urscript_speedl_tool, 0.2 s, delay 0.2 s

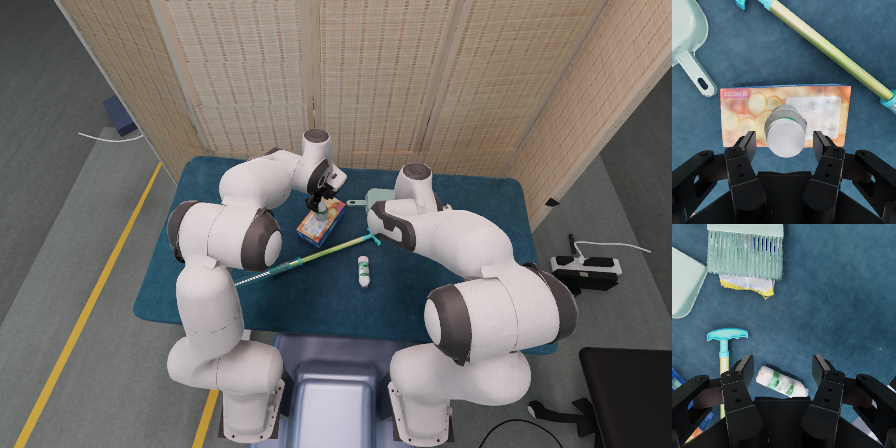R 198 1030 574, 0 100 -1, 46 -1 -89, 57. L -54 1066 732, 0 100 0, -54 0 -84, 57. Camera 1208, 0 86 52, 100 0 0

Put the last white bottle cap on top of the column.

speedl(in_tool([0.000, 0.000, 0.000, 0.00, 0.00, 0.00]), a=5) # right
rq_move(83) # right
speedl(in_tool([-0.051, 0.175, -0.119, 0.00, 0.00, 0.00]), a=5) # left
rq_move(84) # left
